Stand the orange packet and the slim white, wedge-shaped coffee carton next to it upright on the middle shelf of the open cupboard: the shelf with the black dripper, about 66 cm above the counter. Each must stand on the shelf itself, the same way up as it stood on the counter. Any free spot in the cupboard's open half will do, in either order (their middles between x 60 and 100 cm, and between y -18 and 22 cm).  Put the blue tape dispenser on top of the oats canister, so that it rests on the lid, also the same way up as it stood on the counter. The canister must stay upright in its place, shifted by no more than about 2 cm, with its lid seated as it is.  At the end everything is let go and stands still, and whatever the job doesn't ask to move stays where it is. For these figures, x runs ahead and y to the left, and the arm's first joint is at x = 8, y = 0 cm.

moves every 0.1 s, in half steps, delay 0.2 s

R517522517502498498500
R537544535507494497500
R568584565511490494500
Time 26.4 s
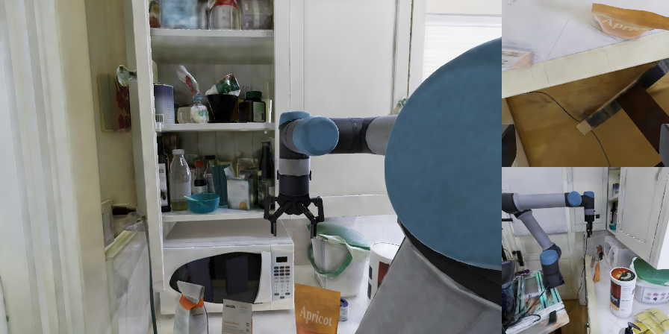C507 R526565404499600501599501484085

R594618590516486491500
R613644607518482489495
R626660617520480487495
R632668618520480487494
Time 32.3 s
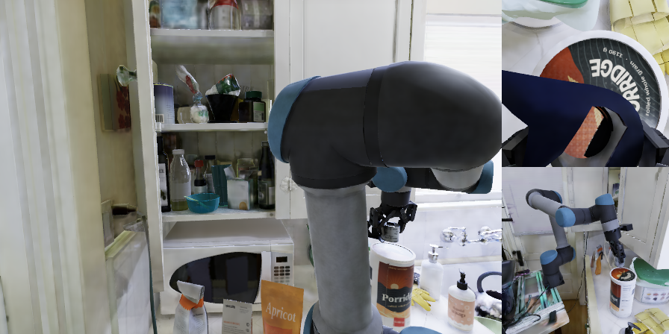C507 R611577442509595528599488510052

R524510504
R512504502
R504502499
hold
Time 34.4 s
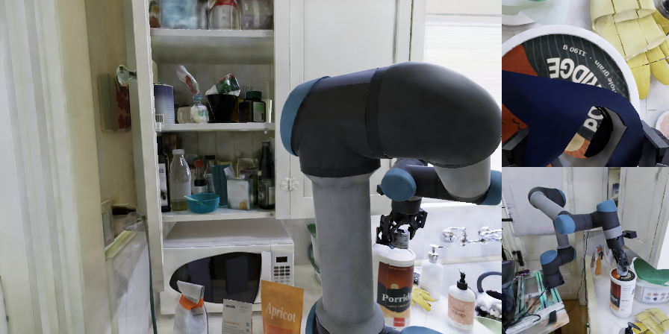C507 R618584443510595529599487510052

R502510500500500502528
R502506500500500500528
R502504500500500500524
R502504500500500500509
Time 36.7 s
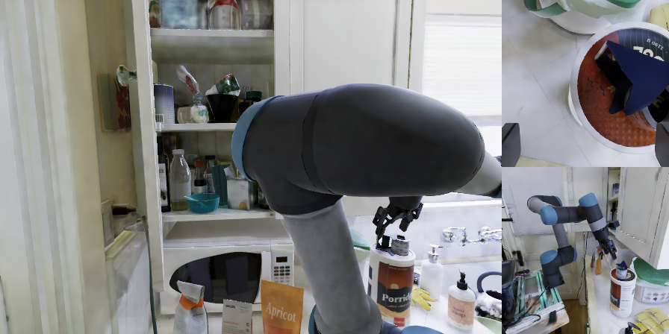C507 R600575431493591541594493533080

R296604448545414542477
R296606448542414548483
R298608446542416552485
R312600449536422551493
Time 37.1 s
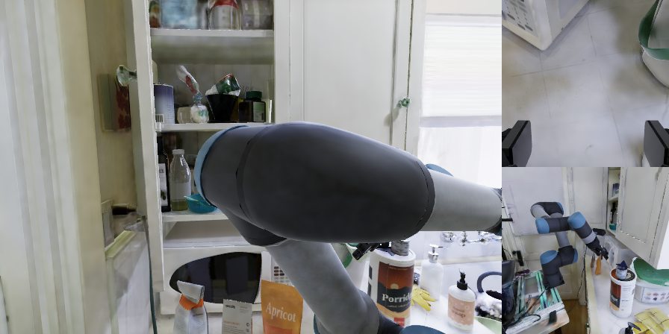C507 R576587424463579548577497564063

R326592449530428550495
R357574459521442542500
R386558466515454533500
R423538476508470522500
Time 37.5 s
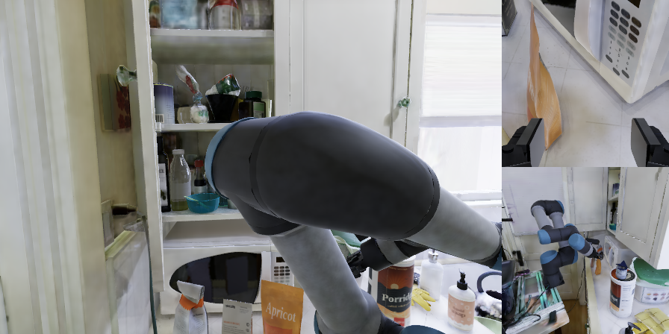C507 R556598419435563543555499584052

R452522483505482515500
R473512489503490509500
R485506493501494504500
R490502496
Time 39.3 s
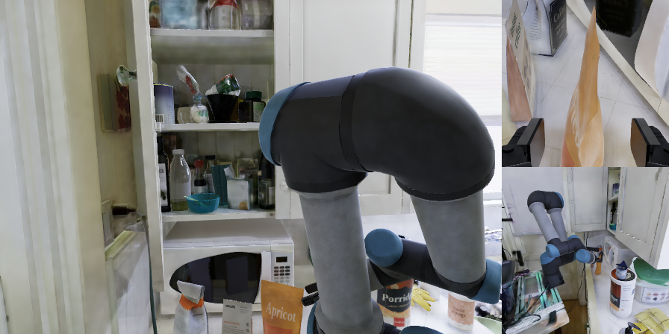C507 R536614418420550532537500593052

R456546509500502502460
R473526503500502502460
R486514500
R492506499500500500461
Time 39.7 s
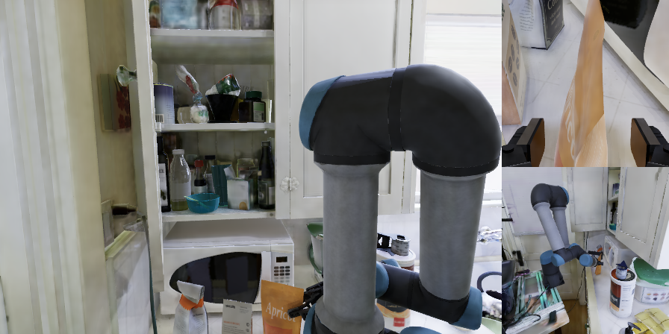C507 R528624421420550532537500593046

R496504499500500500475
R498502500500500500487
R498502498500500500488
R498500498500500500489
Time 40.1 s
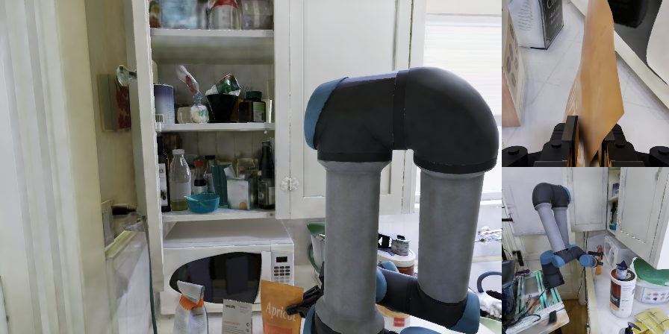C507 R527625421420550532537500593012

R500500498500500500490
R500500498500500500490
R498470500
R498442500
R489390502500508500490
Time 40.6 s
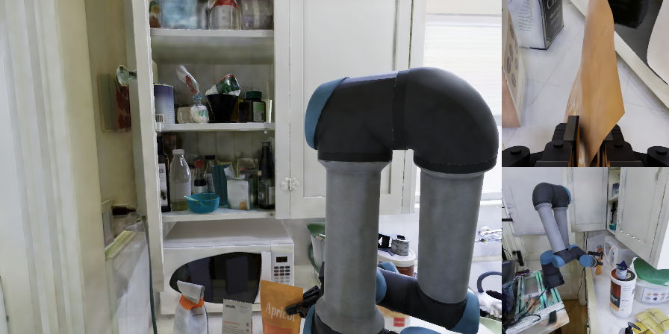C507 R526625421420550532537500593010

R481346507500514498490
R466312510500524498490
R453292512500532498490
R443280510500540498490
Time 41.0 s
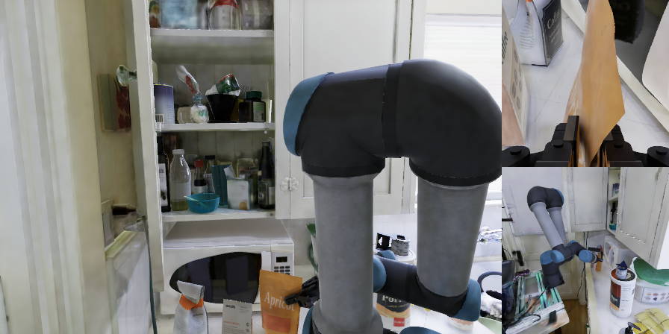C507 R525614422420550534540500592010

R437276511500546498490
R438272507500552498490
R438268505502554500490
R443264502502558500490
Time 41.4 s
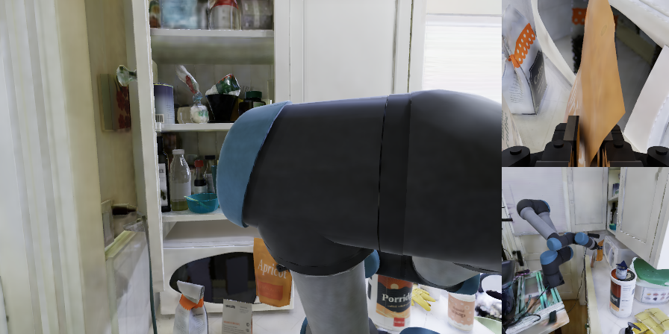C507 R519590423427552545553500585010

R445258501504562501490
R451254500504564501490
R456252498506566503490
R462252499506568503490
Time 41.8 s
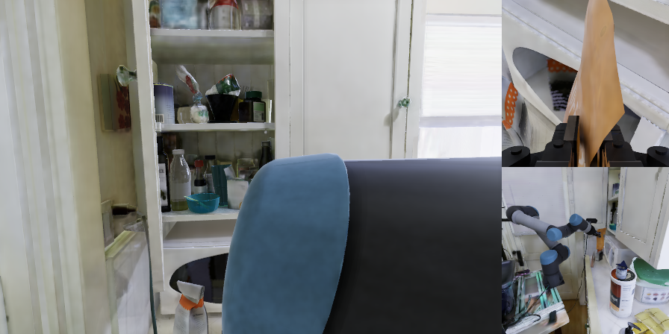C507 R513565424440554560571500571010

R467252502506572503490
R473254505506574503490
R476254510506578503490
R480256513506580503490
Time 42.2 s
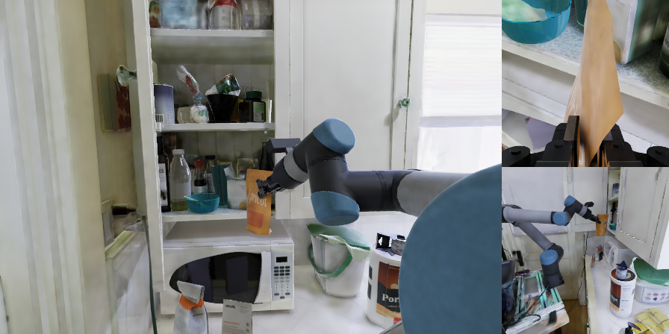C507 R508540424457554572586499552010

R483258515506582503490
R485258518506584501490
R486260520506586501490
R488262522506586499490
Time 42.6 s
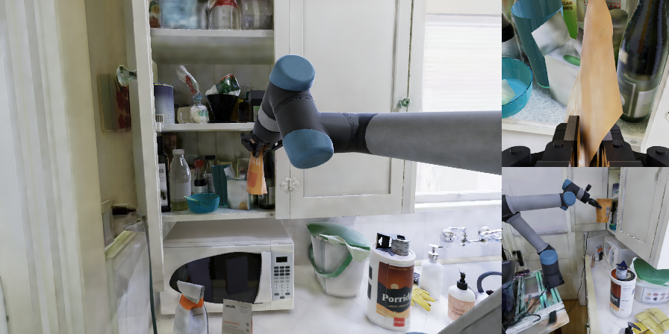C507 R505508426485553584598500517010

R490264523504586499490
R492278523504580499490
R492294521504576499490
R495332515505562497490
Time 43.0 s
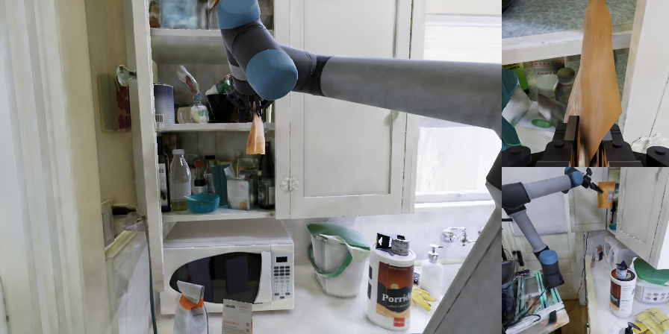C507 R504484429512552584599500486010

R498366512505550497490
R501410506505532497490
R504444503502520498490
R504468501502510498490
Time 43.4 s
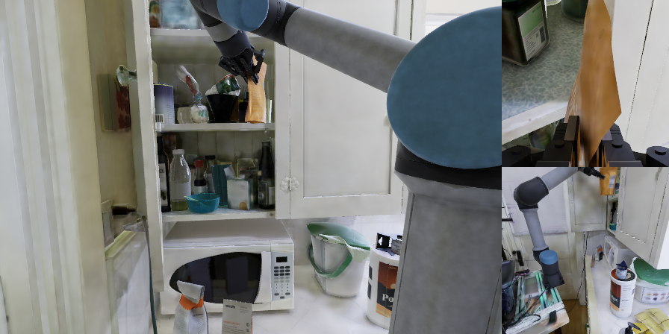C507 R502460432539551577589500455010

R504484499
R504490499
R502494498
R502494498
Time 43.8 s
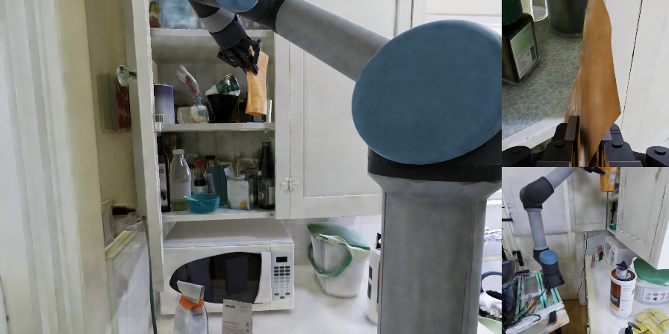C507 R502455433543550575587500450010

R502496498
hold
hold
hold
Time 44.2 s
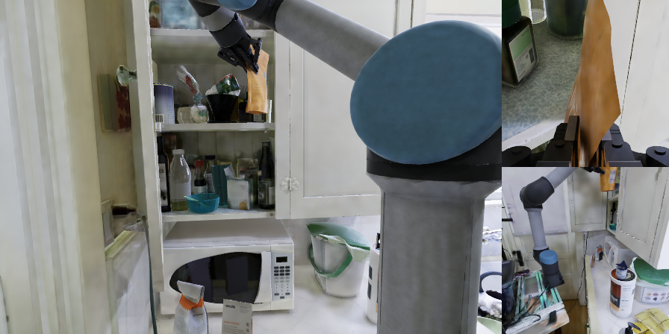C507 R502454432544550575586500450009

hold
R499502530
R500502559500498500491
R501504600500496500491
R505504633500494500491
R517508649500494500491
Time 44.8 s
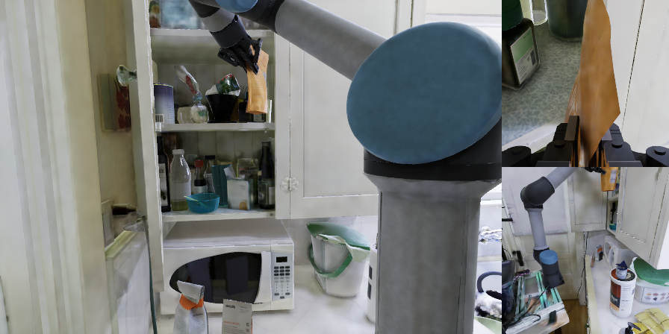C507 R502454435544550575587500450009

R529512657
R544512654
R557514648
R552518619
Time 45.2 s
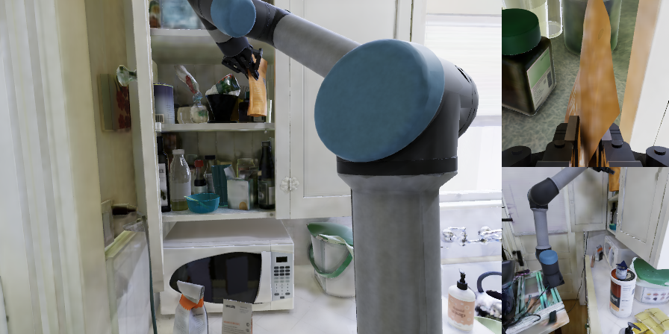C507 R504455451542550576588499452009

R545522591
R530520560
R518516536
R509514520500498500519
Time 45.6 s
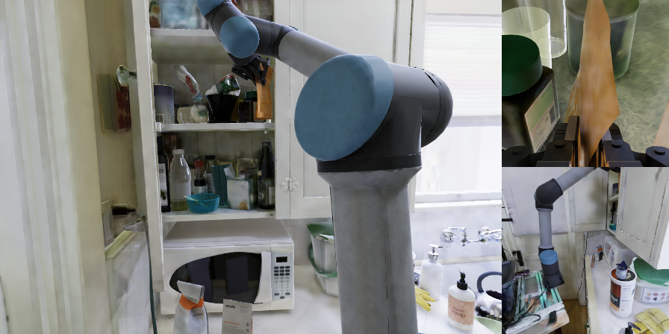C507 R510457466542550576588500452009

R504512513500500500519
R503510509500500500519
R501506504500500502519
R502504502500500502512
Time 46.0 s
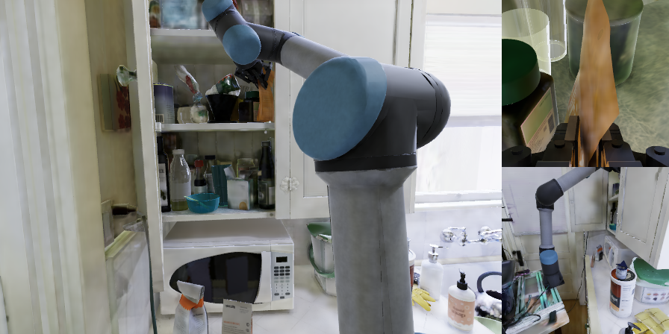C507 R511458469541549576588500453013

hold
hold
hold
hold
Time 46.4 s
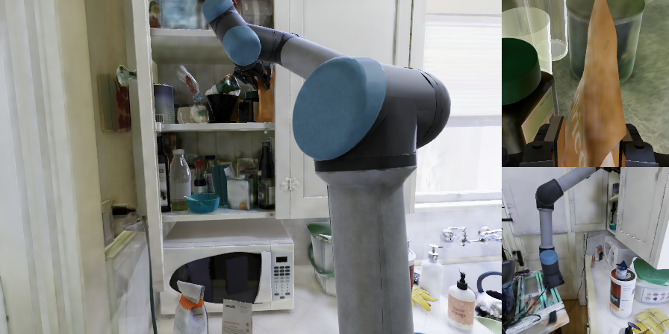C507 R511459469541550576588500453028

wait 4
R486496475
R474494451
R455492411
R442490380
R448492367
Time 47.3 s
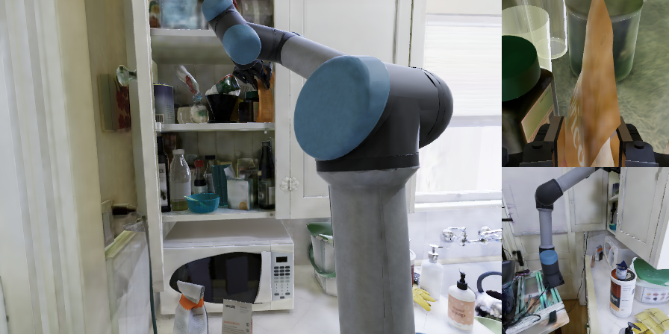C507 R510459467541550576588501452028

R461496365
R476524380496488499500
R488552394494480501500
R493604413487460504500
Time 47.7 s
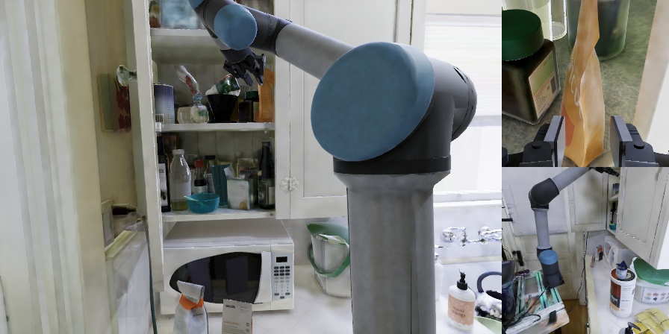C507 R504458453541550576588501453028

R494650428483444507500
R495688438479430506510
R493712446479420506510
R494724450481416505517
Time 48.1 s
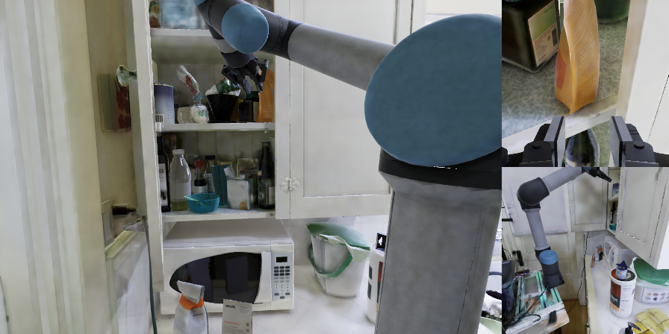C507 R503468442529554579594500465028

R494730450485414503517
R494732450489414502513
R494732450494414501512
R495732448496416501506
